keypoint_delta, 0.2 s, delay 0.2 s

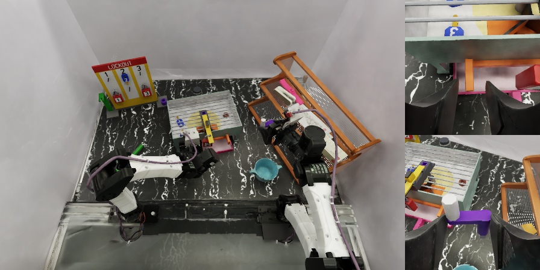R 229 689 456, -46 15 88, 89 1 46, 57. L -67 868 452, -17 43 89, 98 -1 19, 36. Camera 962, -2 86 52, 100 2 0

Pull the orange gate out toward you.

R500500500536500519464499482 L501502500495502499503501501
